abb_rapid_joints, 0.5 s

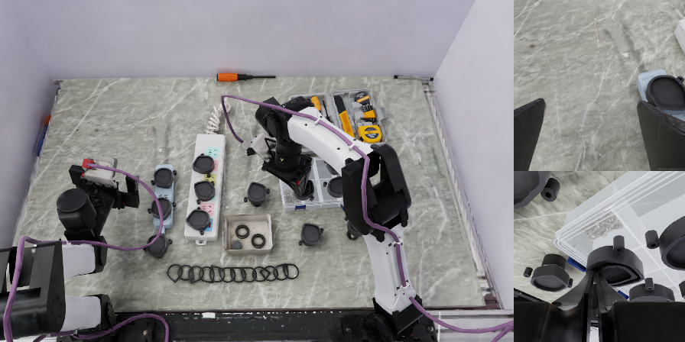R joints 31 125 103 -74 -2 -26, 320 -123 75, -8 -2 -100, 83 -55 -6, 4. L joints 7 78 10 58 15 9, 345 311 106, 98 -13 -17, -15 -98 -10, 88. Camera -160 -4 976, 51 -2 -86, -1 -100 1
T_ROB_R: MoveAbsJ [31.1,124.5,103.2,-73.6,-1.9,-25.6], vmax, fine, tool0;
T_ROB_R: g_MoveTo 3.8;
T_ROB_L: MoveAbsJ [7.2,78.4,10.0,57.6,14.7,9.1], vmax, fine, tool0;
T_ROB_L: g_MoveTo 88.4;

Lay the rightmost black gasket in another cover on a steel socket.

T_ROB_R: MoveAbsJ [30.8,123.7,104.6,-75.2,-2.0,-25.8], vmax, fine, tool0;
T_ROB_R: g_MoveTo 18.8;
